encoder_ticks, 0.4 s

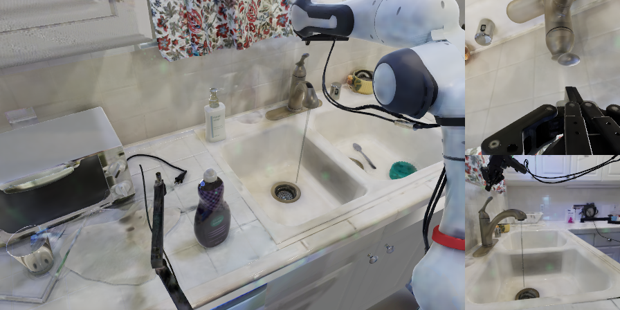R joints 15 33 -6 -70 -3 139 10, 853 140 507, 58 2 -82, -3 100 0, 0. Camera -280 407 957, 77 -1 -64, -1 -100 0
2214,2426,1977,1249,2016,3626,2167,0

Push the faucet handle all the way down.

2217,2426,1976,1219,2013,3655,2172,0
